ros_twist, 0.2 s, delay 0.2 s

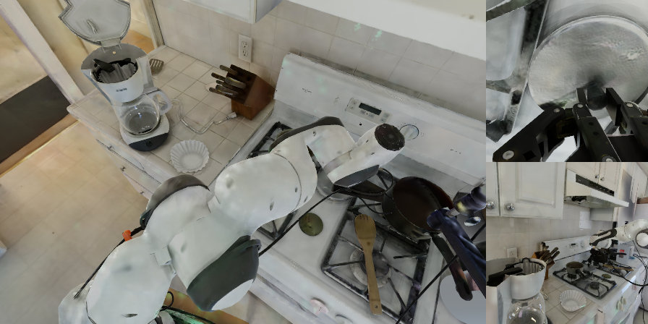R 646 -417 41, 26 3 -97, -11 99 0, 26. Camera 133 -242 779, 52 19 -83, 35 -94 0

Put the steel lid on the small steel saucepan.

twist: {linear: {x: 0.005, y: 0.015, z: 0.170}, angular: {x: 0.00, y: 0.00, z: 0.00}}
gripper: {position: 0.000}
